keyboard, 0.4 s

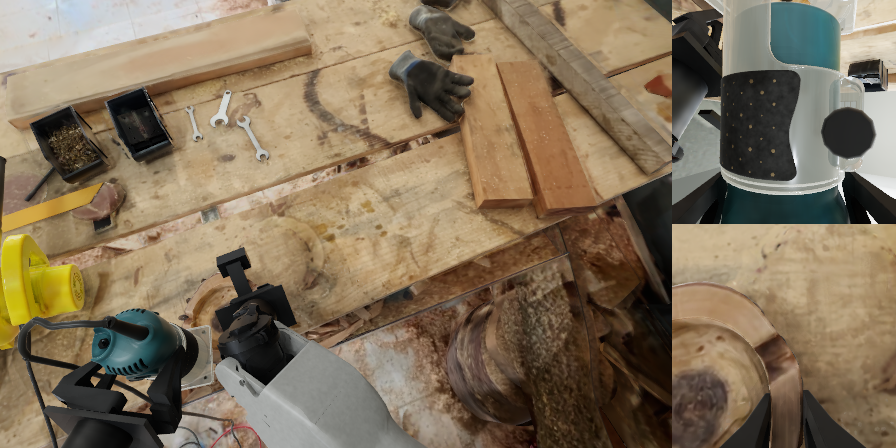R -134 619 146, -19 85 49, 92 -1 39, 19. L -226 465 45, 11 45 89, -99 2 11, 71. Camera 678, 0 90 43, 100 0 0

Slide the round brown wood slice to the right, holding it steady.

R> d8 w13 q16 l1 x19 L> d13 r1 w14 x41
